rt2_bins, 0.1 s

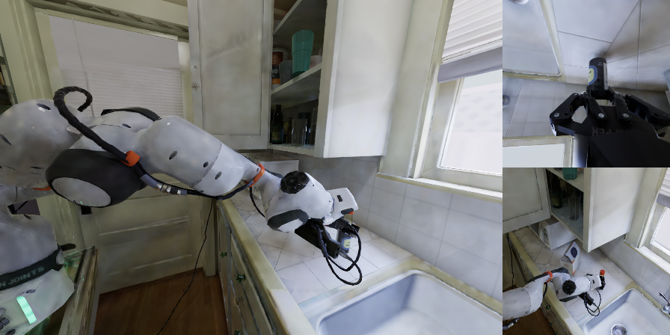R 790 -433 94, 77 -11 -63, 13 99 -1, 43. Camera 216 -617 415, 62 76 -19, 78 -63 1

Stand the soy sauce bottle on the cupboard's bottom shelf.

0 128 128 128 128 128 128 246
